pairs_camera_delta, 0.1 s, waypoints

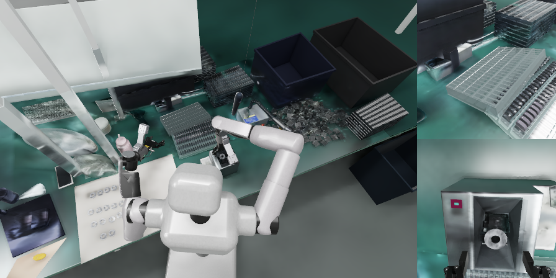R 74 72 1267, 5 48 87, -93 35 -14, 70. L -297 4 1325, 31 -37 88, 93 31 -19, 70. Camera 1298, 1 -51 -86

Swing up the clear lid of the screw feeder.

R: position x=+0 y=+7 z=+12 rotation rx=+0.1 ry=+0.4 rz=+0.2
